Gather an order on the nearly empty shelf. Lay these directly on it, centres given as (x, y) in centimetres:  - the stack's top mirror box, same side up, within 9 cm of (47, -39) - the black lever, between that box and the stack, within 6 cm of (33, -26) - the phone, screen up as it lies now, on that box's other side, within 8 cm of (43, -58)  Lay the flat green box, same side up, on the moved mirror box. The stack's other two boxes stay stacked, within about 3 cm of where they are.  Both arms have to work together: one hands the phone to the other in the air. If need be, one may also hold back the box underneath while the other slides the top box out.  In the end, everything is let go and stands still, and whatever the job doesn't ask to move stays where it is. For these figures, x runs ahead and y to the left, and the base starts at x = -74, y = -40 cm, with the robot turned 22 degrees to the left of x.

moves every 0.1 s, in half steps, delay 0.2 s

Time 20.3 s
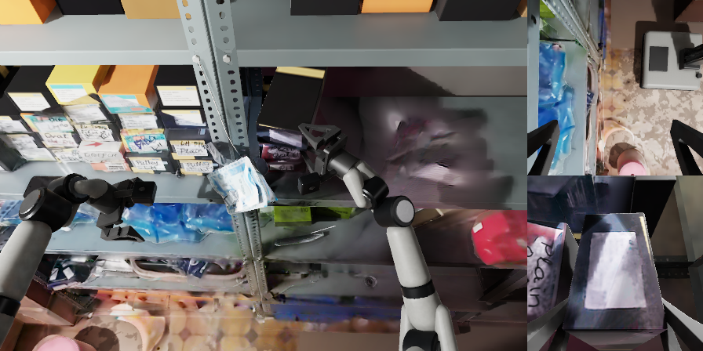C555 R514660390428500569500400500066e573705285 L425689351544590499498500400090e394648261

R562500498498504498490
R564502492
R578498491
R556496496
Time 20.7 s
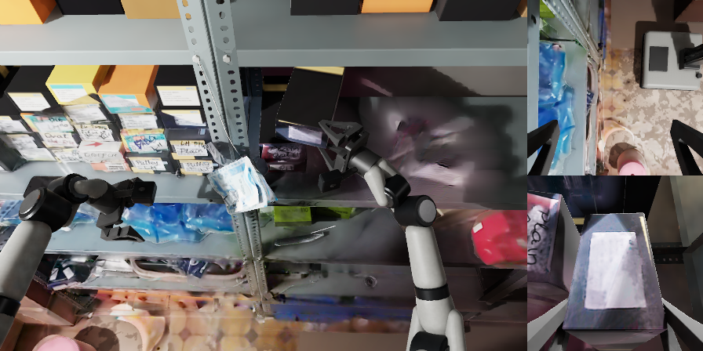C555 R526658390429500570500400500066e576703283 L425689351544590499498500400090e394648261

R549506491500502500490
R555508482
R577508481500504500490
R577516481
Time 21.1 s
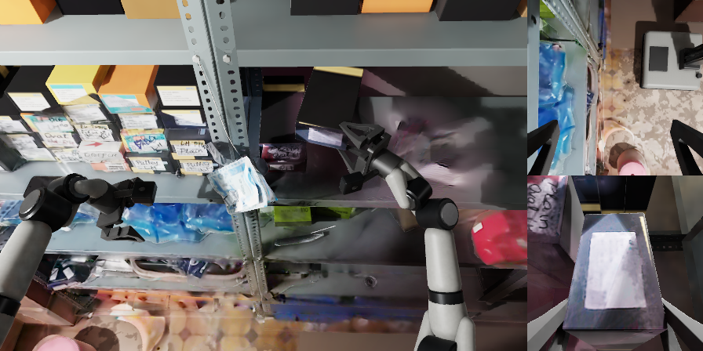C555 R537660389430500571500400500066e578703280 L425689351544590499498500400090e394648261

R568522475500504498490
R566528473
R568530471
R566528469500502502490
